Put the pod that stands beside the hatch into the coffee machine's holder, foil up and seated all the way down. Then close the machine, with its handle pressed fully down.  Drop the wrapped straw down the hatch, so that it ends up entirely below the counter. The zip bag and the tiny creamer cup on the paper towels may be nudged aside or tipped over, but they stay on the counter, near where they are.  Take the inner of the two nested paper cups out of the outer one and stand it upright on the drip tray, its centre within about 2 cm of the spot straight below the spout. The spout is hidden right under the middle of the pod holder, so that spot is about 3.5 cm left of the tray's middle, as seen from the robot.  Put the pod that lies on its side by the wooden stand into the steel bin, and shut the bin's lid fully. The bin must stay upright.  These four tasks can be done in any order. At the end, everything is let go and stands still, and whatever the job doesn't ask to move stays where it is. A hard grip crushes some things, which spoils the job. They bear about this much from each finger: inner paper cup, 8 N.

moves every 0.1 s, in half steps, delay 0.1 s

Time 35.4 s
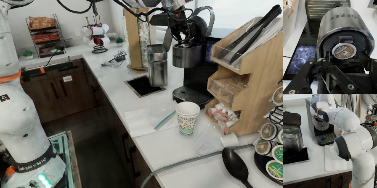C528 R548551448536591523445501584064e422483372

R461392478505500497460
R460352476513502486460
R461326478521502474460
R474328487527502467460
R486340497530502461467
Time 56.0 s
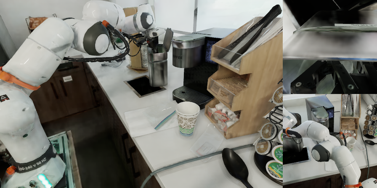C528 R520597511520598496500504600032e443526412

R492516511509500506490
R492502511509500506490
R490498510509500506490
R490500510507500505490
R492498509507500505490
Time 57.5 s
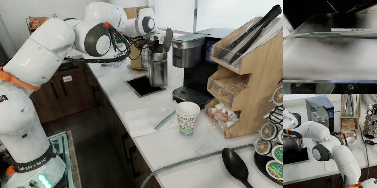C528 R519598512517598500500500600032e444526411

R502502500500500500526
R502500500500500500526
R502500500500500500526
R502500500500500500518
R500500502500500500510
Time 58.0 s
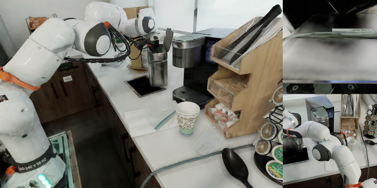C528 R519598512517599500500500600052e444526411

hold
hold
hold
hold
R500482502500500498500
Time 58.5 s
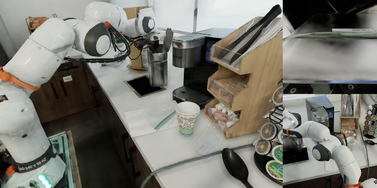C528 R519598512517599500500500600058e443526411

R498466502501500496500
R496426501500500492500
R492392500500500488500
R489364496497500483460
R486348489496502481460
R487334483493502474460
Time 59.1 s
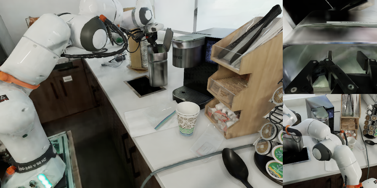C528 R519583514522597503499497600050e441520409

R491324482492504468460
R506320471494502458464
R518322461495500452473
R529340447496496450483
R534360439498494451491
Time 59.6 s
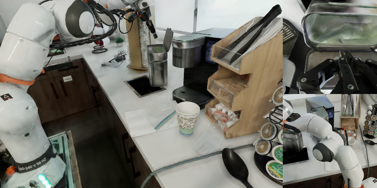C528 R519549512543590504495498600004e433508406

R554392443497494455500
R569418448498494459500
R595456464498498469500
R615484476498498477500
R628516491498498479500
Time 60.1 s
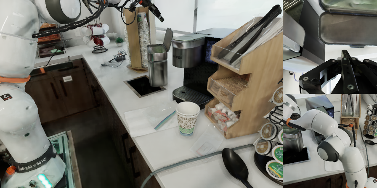C528 R530529503563577506492498600000e429499398

R636534504498496479500
R615540517498496481500
R589538524499496484500
R554522525498496487500
R530504522498498491500
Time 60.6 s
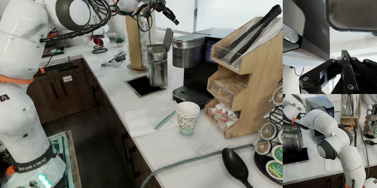C528 R549535500569572506492499600000e435504400

R518494520499498494500
R513490517499498494500
R511494516497498493500
R509498514497498495500
R509500514
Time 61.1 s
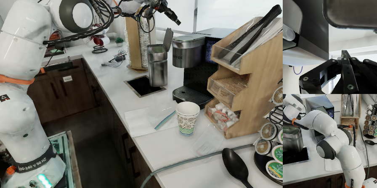C528 R552535502571571507492499600000e436506401

R506500509
R505498505
hold
R499496496
R497498495
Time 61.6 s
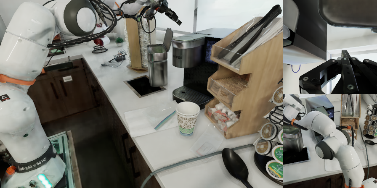C528 R553535504572569507491500600000e438509403

R495500495
R496502497
R496502497
R496502497
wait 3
R500516498500500502500
R501530496499500506500
R503548496500500510500
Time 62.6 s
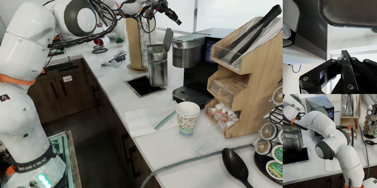C528 R553535503571570506491501600000e438509403

R504562499499500514500
R486558499501500516500
R469548502502500519500
R442526503503498515500
R422508501502498511500
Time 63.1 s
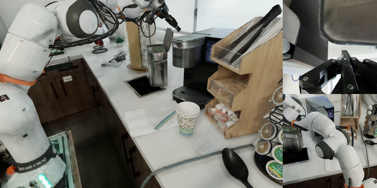C528 R551544503567574505491502600000e438509403

R399496494503500505500
R382490489504502501500
R372502485505504497500
R373516483503502494500
R398526480505502495500
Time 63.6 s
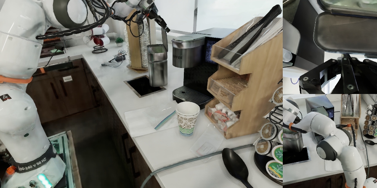C528 R534544506565576505490502599000e431501399

R423526477
R458518475506502499500
R480508480506502499500
R493502484506502499500
R498498489507502497500
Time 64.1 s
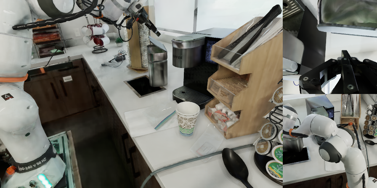C528 R523548504566575504490503599000e425494395

R502498492507502497500
R501498494507502497500
R501498494506502499500
R501498496
hold
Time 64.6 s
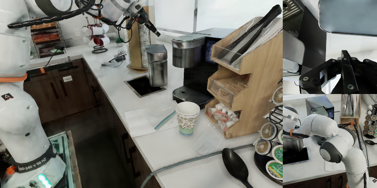C528 R522548503566575505491501600000e424493394

hold
hold
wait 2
R496500487
R491498472499500504500
R479494431500500510500
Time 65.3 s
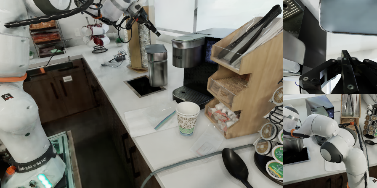C528 R522548502567574506491500600000e423492392

R466492395499500516500
R451488356498500520500
R439486331497498524500
R439490315497498526500
R440496309497496528500
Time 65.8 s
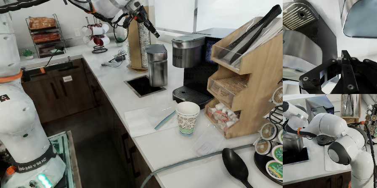C528 R519546483559580504495499600000e416484380

R456508308497496528530
R470518311498496530530
R491530319500496533527
R506538326500494533518
R520544335500494533509
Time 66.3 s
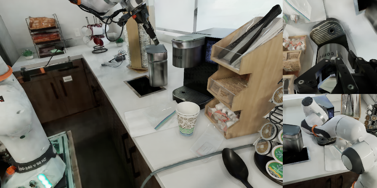C528 R515548446543590501497500600024e403477361

R529546341499494535500
R534546348499496535500
R536544350497496536500
R537544352497496536500
R540544357499494536500
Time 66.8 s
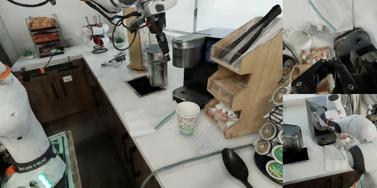C528 R522558413525597501499500600029e403477355

R546544368499494536500
R551540377499494535500
R553552405499494528500
R551564427499494524500
R545586460498494518500
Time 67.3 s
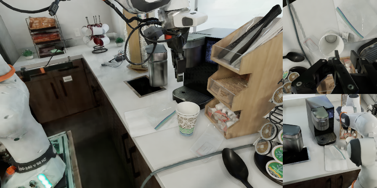C528 R528568384507600500500500600029e410478355

R538600483499494514500
R534586503500494508500
R533570509502492502500
R526540511502492500500
R520516510502494500500
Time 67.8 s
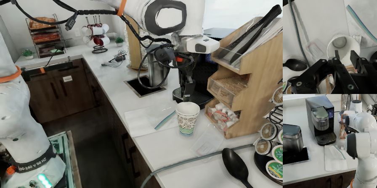C528 R532584379500600499500501600029e420481359

R516500511504494501500
R516496511504494501500
R516494511504494501500
R517494509504494501500
R515496509
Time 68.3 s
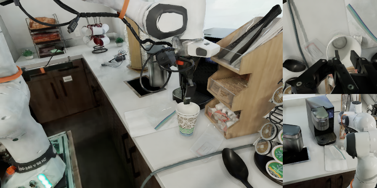C528 R532586379500600499499501600029e421481360

R513498507
R509502504
R504502503
hold
hold
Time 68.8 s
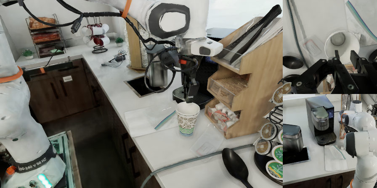C528 R535586380501600500497500600029e422482360

R494498499
R494496499
R496498499
R496498499
hold
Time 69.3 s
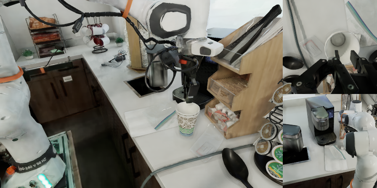C528 R534586380500600500497500600029e423482361

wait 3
R498510500
R498522502
R498544502
R498564502
R502566500
R506562499
R508542500
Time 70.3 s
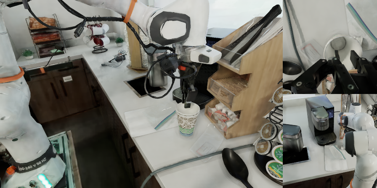C528 R533592381497600500498500600029e425482361

R508526500499500494500
R508514502501500494500
R506510501501500494500
R506508501501500494500
R506508499501500494500
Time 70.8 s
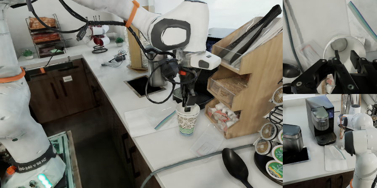C528 R533595381498600500498500600029e426483362

R502508500
R500506500
hold
hold
hold
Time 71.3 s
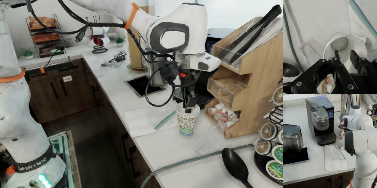C528 R534597380500600500498500600029e426483362

hold
hold
hold
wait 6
R498500500500500500525
R498502500500500500525
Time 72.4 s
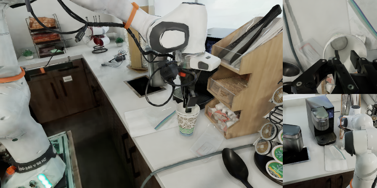C528 R534596381500600500498500600031e426483362

R498502500500500500521
R498502500500500500513
hold
hold
hold
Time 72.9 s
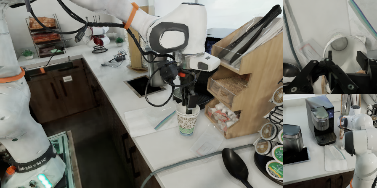C528 R534596381500600500498500600054e426483362

hold
R500508500
R500514500
R500520500
R502522500
R504522501
R506522499
R506526499
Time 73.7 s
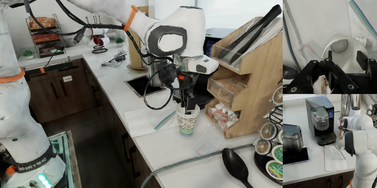C528 R533598381500600501498499600054e426483362

R506526499
R506524499
R506522499
R509520498
R509520498
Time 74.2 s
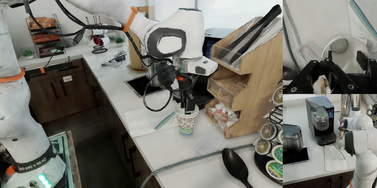C528 R533600381501600501498499600054e426483362

R509518498
R506514499
R504512499
R502510498
R500508498
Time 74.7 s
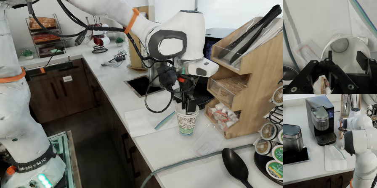C528 R534601381501600501498499600054e427484363

R498508498
R496506497
R496506497
R496506497
R496506497
R496506497
R497506495
R497506495
R497506495
R497490495
R496476497
R496452497
R496428497
R496388497
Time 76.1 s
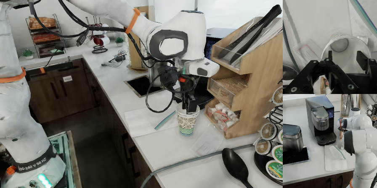C528 R534600381501600501498499600054e427484363

R494354497
R491334496
R485326493
R476342506
R468358520
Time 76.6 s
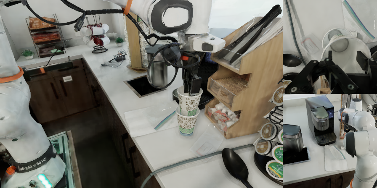C528 R536580382500600502496498600054e423482361

R454396546494504501500
R444426566494504501500
R431456592492504500500
R420472608492506498500
R408480625492506498500
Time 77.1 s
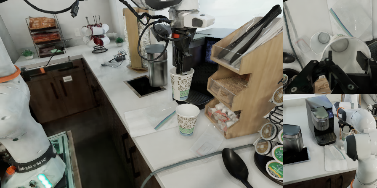C528 R530568396499600503495497600054e417480360

R399482629494506499500
R399480631494506497500
R399480629495506495500
R407484622495506493500
R414490618495506493500
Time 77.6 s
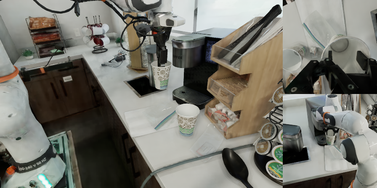C528 R513569425497600502495498600054e414480364

R429516604495506493500
R443542595495508493500
R464582570495508493500
R482612551495506493500
R495622534497506493500
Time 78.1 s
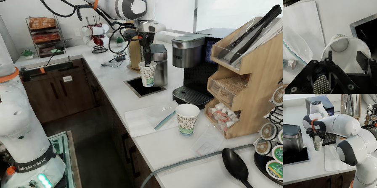C528 R500579446497600501495499600054e415481370

R502620523497506493500
R503586515498506491500
R502554511498504491500
R501516506498504491500
R502490502498504491500
